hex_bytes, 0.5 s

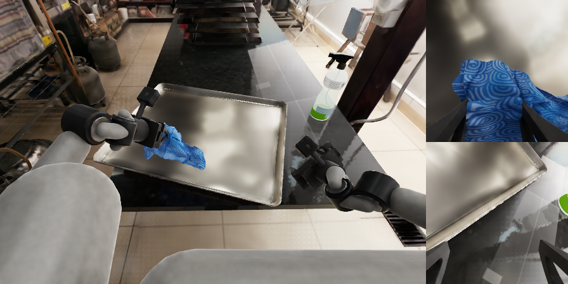R 277 493 414, -16 52 84, 75 -49 44, 89. L -158 419 454, 32 69 65, 90 -1 -43, 49. Base. Camera 609, 0 71 70, 100 0 0

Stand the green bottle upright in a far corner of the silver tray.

723AD588D69998FB16002800800800800800800E2B800800800
